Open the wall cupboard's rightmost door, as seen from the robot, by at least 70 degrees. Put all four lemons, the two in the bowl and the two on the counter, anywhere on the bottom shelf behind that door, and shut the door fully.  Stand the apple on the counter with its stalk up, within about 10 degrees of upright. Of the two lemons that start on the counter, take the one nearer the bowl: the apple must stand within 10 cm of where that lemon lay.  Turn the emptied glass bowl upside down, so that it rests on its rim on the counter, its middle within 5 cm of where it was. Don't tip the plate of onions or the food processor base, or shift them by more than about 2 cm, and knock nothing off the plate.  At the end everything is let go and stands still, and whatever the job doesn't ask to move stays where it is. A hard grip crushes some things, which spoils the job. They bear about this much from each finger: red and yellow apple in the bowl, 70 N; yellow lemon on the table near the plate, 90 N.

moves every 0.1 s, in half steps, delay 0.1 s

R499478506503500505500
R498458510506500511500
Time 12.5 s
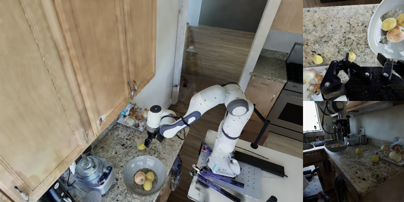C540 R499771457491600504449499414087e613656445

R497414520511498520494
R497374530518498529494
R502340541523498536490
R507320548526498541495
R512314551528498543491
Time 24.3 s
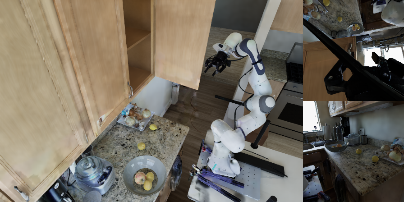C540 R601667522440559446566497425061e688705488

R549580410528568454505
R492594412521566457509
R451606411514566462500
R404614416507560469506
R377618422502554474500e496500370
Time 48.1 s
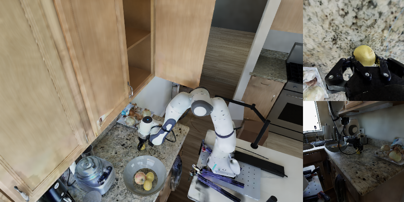C540 R478815481483598506466500406055e574675462

R504498499500500498460
R504498499
R504498499
R504498499
R504498499
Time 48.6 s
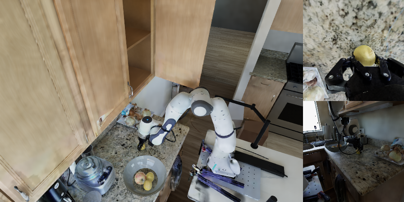C540 R478815481484599506466500406055e574675462

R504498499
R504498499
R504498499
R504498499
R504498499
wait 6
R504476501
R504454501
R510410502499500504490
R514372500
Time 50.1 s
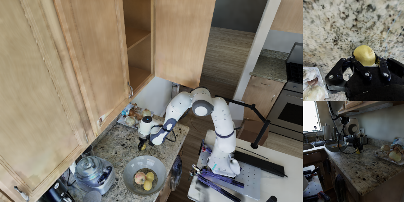C540 R479813481485599506466501406055e577673461

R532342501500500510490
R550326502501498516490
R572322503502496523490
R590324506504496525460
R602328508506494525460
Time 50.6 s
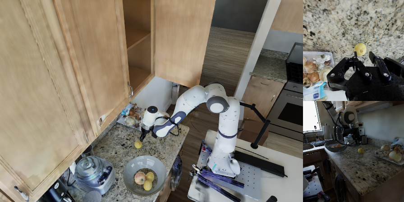C540 R484786482477597509464501407039e595662455

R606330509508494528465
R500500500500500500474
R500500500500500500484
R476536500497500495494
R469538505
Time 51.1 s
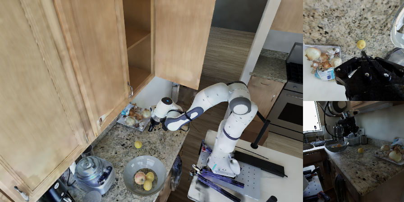C540 R496766482468594512465500406000e619655447

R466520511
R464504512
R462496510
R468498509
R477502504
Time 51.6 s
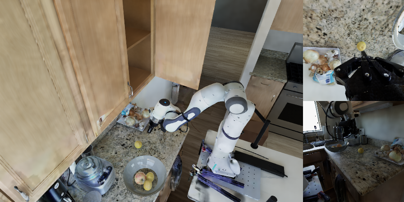C540 R494770483470595512464500407000e615656448

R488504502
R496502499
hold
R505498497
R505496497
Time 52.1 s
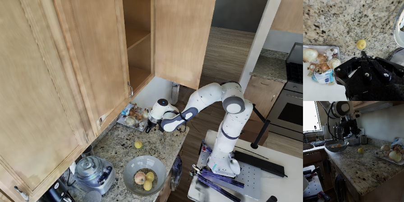C540 R491770483469594511464500407000e612656449

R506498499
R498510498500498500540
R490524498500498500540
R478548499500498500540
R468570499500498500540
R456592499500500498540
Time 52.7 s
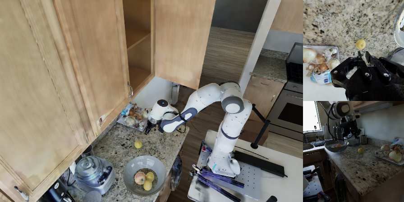C540 R490773483468594511465499406026e609657450

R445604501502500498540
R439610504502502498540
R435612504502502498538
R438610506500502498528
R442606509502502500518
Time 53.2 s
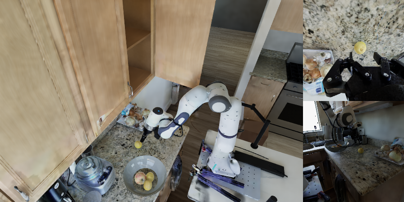C540 R482790482469594511465499406073e594662457

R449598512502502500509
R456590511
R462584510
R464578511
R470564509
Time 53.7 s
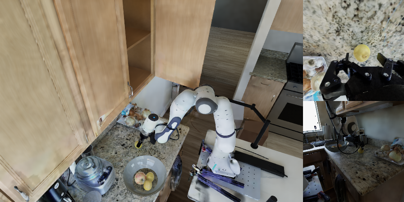C540 R476806484469594510464498407087e579671462

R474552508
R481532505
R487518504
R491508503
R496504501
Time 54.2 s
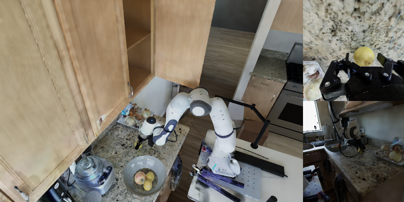C540 R472814484469594510464498407087e573676463

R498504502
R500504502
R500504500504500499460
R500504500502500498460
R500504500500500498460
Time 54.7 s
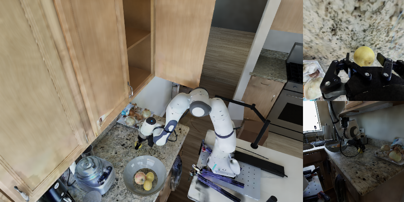C540 R472814485469594511464499407080e572676463

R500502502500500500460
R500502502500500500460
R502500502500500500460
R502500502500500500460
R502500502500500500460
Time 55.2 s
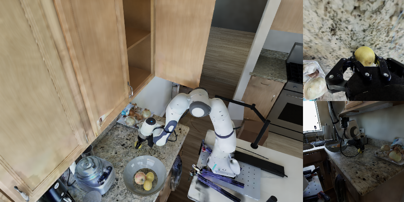C540 R472814484469594512464500407053e572676462

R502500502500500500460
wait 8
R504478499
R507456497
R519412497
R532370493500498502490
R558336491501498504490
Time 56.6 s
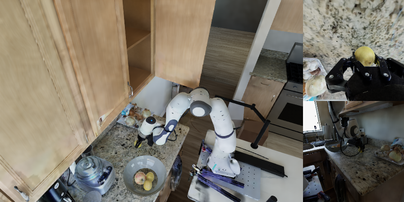C540 R471810485468594512464500407053e575674462

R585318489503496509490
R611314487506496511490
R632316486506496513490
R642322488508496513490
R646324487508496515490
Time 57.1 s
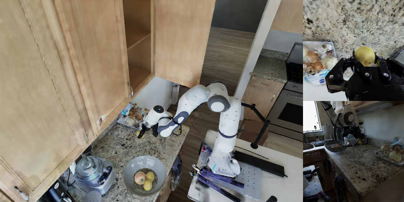C540 R479780487460590514464499407053e598661455

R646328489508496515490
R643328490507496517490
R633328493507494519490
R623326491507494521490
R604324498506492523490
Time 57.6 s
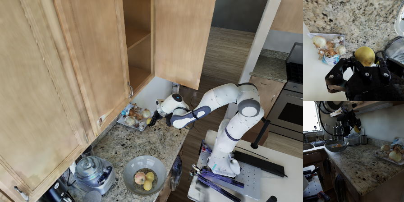C540 R499748490450584520464501407053e633656441

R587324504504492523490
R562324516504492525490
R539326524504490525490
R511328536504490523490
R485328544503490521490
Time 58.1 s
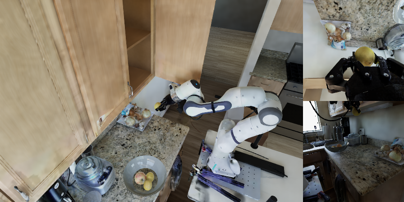C540 R511715496437574525464502407053e658664434

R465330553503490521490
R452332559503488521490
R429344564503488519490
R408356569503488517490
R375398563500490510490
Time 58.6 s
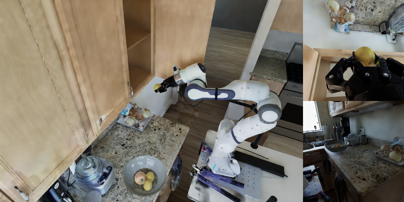C540 R508684509427562528465501406053e658663439

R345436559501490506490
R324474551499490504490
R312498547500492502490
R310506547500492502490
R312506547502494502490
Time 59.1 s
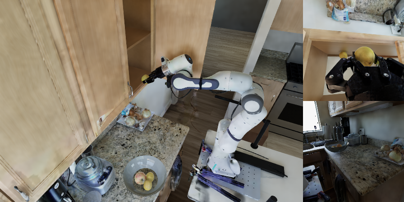C540 R485677520424560526467500406053e636656449

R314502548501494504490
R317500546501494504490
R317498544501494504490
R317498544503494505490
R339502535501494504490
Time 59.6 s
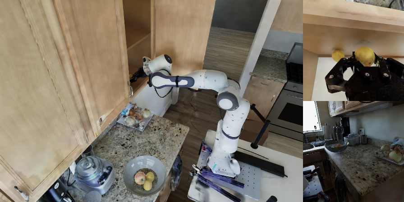C540 R456682530424560526467500406053e607658456

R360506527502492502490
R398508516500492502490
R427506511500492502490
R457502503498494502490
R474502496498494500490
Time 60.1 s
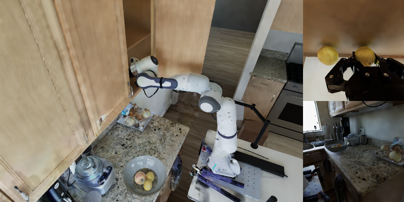C540 R437685536424558527467501406053e587666461

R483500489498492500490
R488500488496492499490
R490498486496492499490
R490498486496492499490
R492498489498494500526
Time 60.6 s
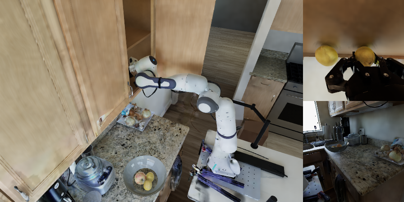C540 R435685536423559527468501405053e585667462

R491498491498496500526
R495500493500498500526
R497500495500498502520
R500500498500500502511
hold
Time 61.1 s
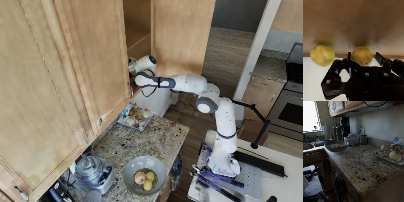C540 R434685535423559524470500405079e584667462

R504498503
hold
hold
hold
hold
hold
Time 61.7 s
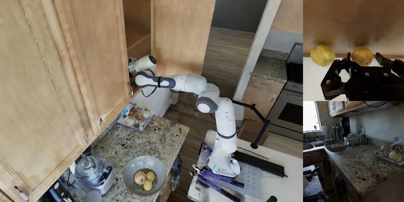C540 R434685535423559524470500405079e584667462

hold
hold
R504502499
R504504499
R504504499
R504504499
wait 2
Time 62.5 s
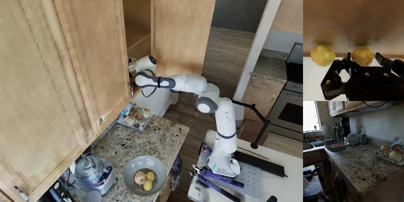C540 R434685535423558525470500405079e584667462

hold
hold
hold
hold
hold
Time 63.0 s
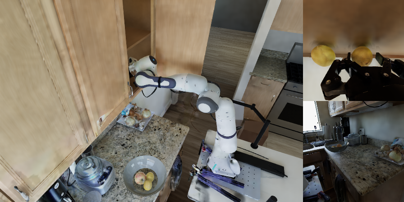C540 R434685535423558524470500405079e585667462

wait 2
R515486494
R532474489
R569462474
R601454461
R637466441
R664480425498502498500
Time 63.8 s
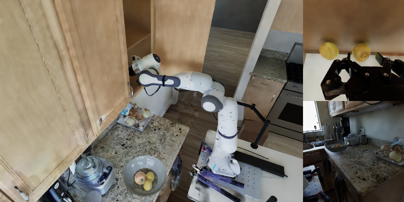C540 R442679533423558526469501405079e594663460

R682498413
R689508406496502497500
R693512405496502499506
R695512409498502500506
R690520411498504500506
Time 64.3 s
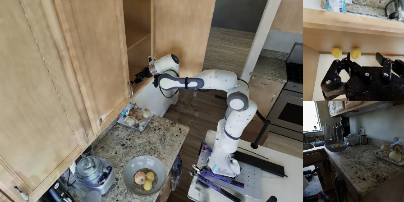C540 R471676519424559527468501405083e624656452

R686526410498506498500
R656558399497508493500
R627586388496510487500
R583616386495512483500
R552634389495514479500
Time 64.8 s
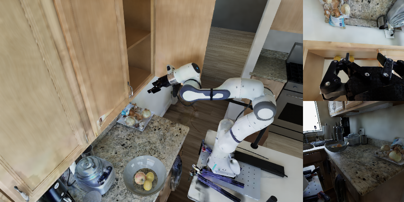C540 R499685496426562528466501406086e654661438

R529640395495516479500
R518638400496516477500
R511630403495516479500
R507624402495514479500
R502618399495514479500
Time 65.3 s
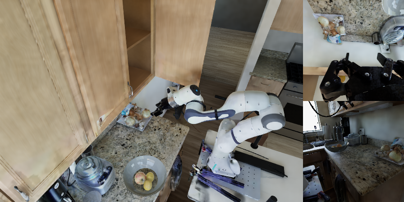C540 R502710474436571530461504408086e658665428

R496614396495512479500
R485612390495512479500
R475612387493510479500
R464610383492508476500
R456610380492508476500
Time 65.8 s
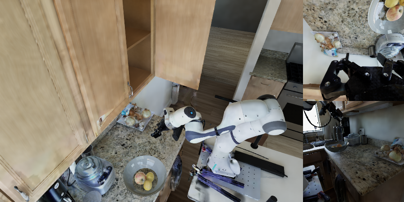C540 R504735451448579532457508410086e653665422

R447604376490506476500
R438602369490506476500
R432600364488506476500
R429600359486506475500
R427602357484506475500
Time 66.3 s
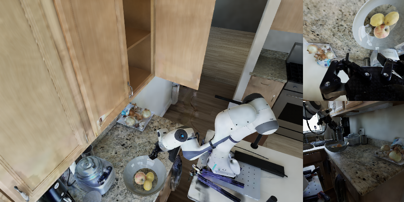C540 R500758428460585534457515411086e635661422

R432598366482506475500
R432564390478506482500
R427562412472506487500
R420572433472508487500
R430582459476510488500
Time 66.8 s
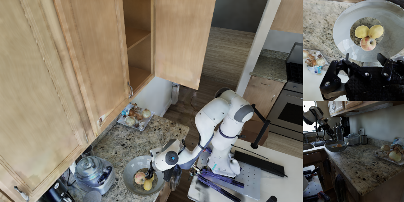C540 R494776410466588534459519411086e606659436

R445590475478510484500
R459568488486510488500
R466534495491508493500
R470508497496508497500
R472494500498508500500
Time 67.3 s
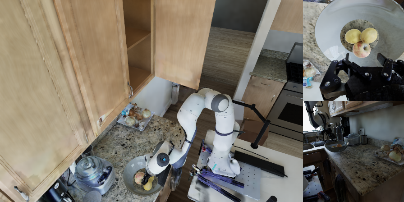C540 R490789406472593526459513410086e585666455

R471490502500508500500
R473490506500508500500
R477494504500506500500
R485500504
R494504501
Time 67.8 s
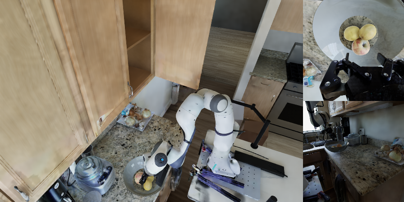C540 R486787406472592527457513411086e584667455

R500506498
R502502498
hold
hold
hold
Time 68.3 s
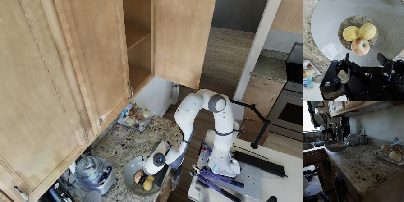C540 R486788406473593526456512411086e582668456

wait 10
R504502501
R504504501
R497526504
R493546507
R484572514
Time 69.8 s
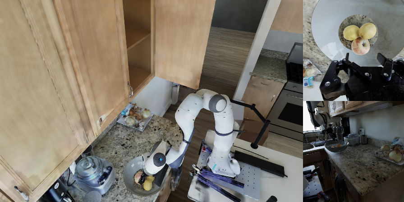C540 R486788406473592527456513411086e582668455

R477594515
R472600512
R468598507494500499500
R467584501492500499500
R466572497494500499500
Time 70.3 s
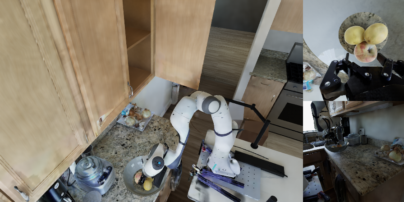C540 R484802412474592529456515412086e575673457

R468560495494498501500
R472556500
R480546501
R484538499
R486528498
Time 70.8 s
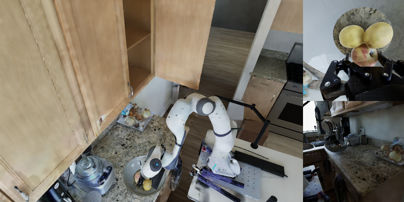C540 R482807412473592528456514411087e570677458

R486522496
R487520494
R487518494
R489518494
R491512494
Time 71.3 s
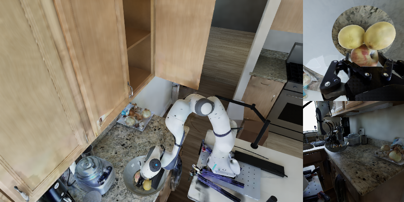C540 R481809412473592527456514411087e569678459

R495506495498500500460
R496502497498500500460
R498498498500500500460
R500498498500500500460
R500498498500500500460
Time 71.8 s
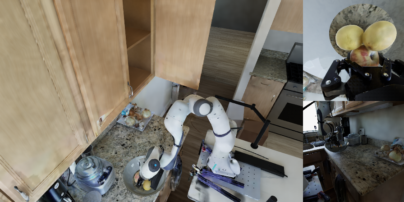C540 R480811412473593526456513411080e568680459

R500498498500500500460
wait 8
R502476498
R505454497
R509408495
R515368496
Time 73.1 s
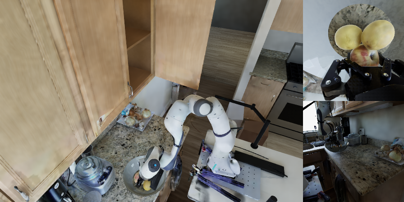C540 R480809410473593526456512411080e569679459

R518336515505490493490
R523322536510480487490
R527350575514462474490
R528384602516446462490
R525430621516434452490
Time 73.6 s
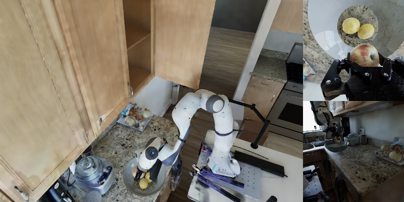C540 R479783410477595522466513407080e581669457

R521460625513430445490
R514476618509428443490
R511482607505426440490
R507486596503426440490
R505490594502426438490
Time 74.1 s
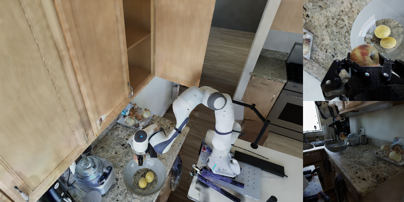C540 R481776433497596527513527405080e584667462

R503498598500426437490e442556560
R498504603502426438490
R495514609503426440490
R493522608503426440490
R493530610505426440490
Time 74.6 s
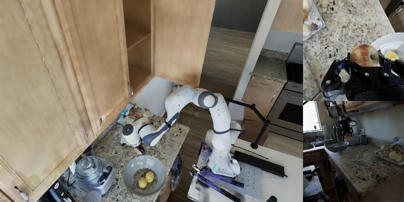C540 R481776451518592533562516423080e576676470

R492534614505426440490
R494540616505426440490
R495546619505426440490
R495548621505426440490
R495548623505426440490
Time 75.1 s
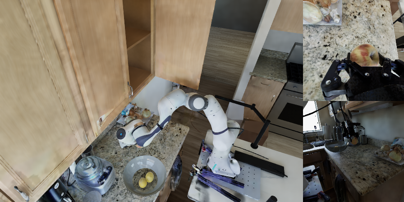C540 R481786472530582549591491460080e566687475

R497562609506436446490
R497576595505446454490e469548505
R500582563505464468490e469546501
R496584536503478480490
R493562517502488490490
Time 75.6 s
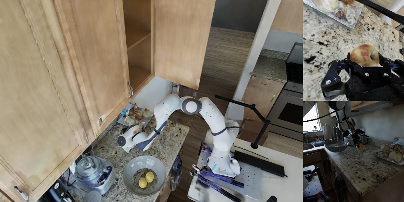C540 R481802489532572562594466490080e560696477

R491542509501492494490
R490524511501494496490
R490514513
R492504513
R492498513
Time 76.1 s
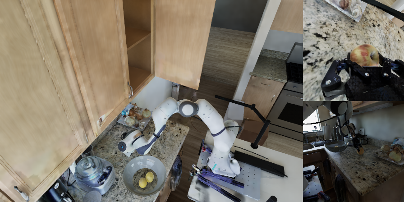C540 R481811489532570563593463493080e557702477

R494498513
R494498513
R494498513
R494498513
R496500512
R497500508
R499500504500498500514
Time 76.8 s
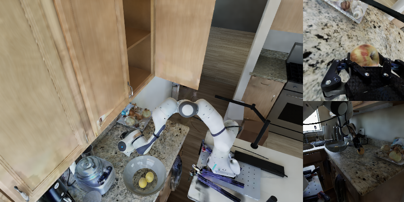C540 R480811491532570564593463494080e557702477

R500500500500500500508
R502500500500500500508
hold
hold
hold
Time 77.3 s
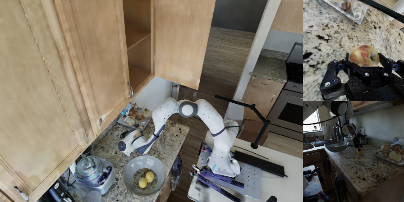C540 R480811491532570564593463495087e557702476

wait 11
R495482483
R487466470
R477438444
R467412424500504502500
R483386402498518510500
R499372391497532520500
R527364381495552534500
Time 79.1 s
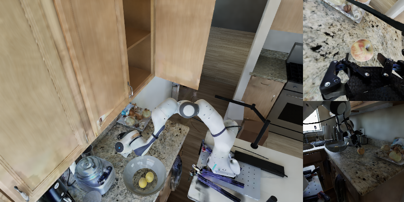C540 R476802480531572562594466493087e557699473

R548358378495566542500
R560366378494574548500e573390471
R571376382496576550500e590384472
R571406384498576552500
R569430383498576552500
